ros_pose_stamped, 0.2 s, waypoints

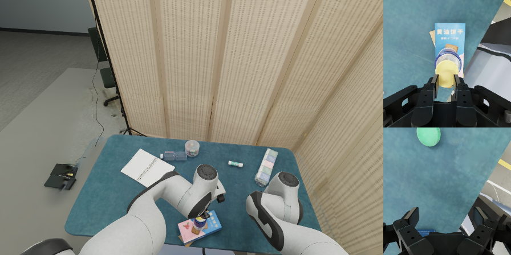R 298 -336 195, 0 0 -100, -91 -42 0, 85. L 275 -38 236, -1 1 -100, -91 -42 0, 23. Camera -74 9 1126, 70 2 -71, 6 -100 3
right_pose: {position: {x: 0.2980, y: -0.3359, z: 0.1948}, orientation: {x: 0.844, y: -0.537, z: 0.003, w: 0.001}}
right_gripper: {position: 0.0849}
left_pose: {position: {x: 0.2747, y: -0.0377, z: 0.2359}, orientation: {x: -0.843, y: 0.537, z: 0.005, w: 0.003}}
left_gripper: {position: 0.0230}

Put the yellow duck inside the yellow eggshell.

right_pose: {position: {x: 0.2979, y: -0.3359, z: 0.1954}, orientation: {x: 0.845, y: -0.535, z: 0.000, w: 0.001}}
right_gripper: {position: 0.0850}
left_pose: {position: {x: 0.2750, y: -0.0417, z: 0.2379}, orientation: {x: -0.850, y: 0.527, z: 0.000, w: -0.004}}
left_gripper: {position: 0.0000}
